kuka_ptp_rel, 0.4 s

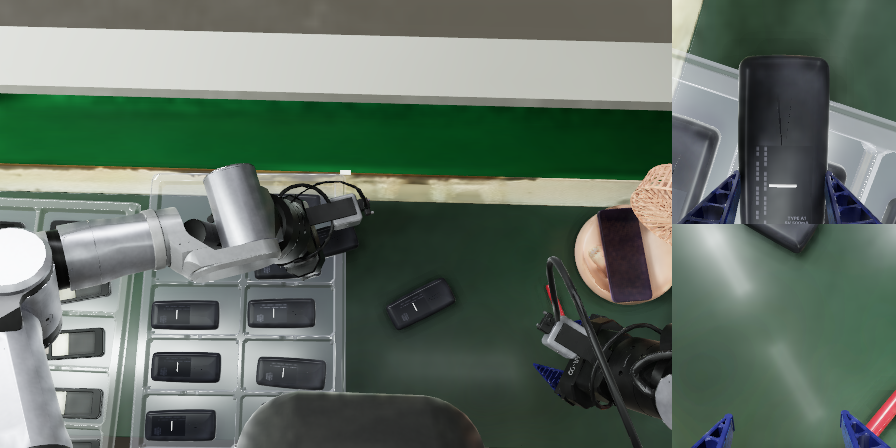R joints 27 -62 -11 -125 -80 62 -143, 216 -314 113, 23 44 -87, 88 -47 0, 57. L joints -69 42 -81 -91 -112 -51 -90, 373 28 56, 11 -33 -94, -95 -32 0, 47. Camera 154 -9 1125, 23 1 -97, 2 -100 0

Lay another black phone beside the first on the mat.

R: GRIP(56.7)
L: PTP_REL {A1 -0.89, A2 -9.20, A3 -0.31, A4 0.85, A5 -7.94, A6 -4.01, A7 -15.19}
L: GRIP(36.0)
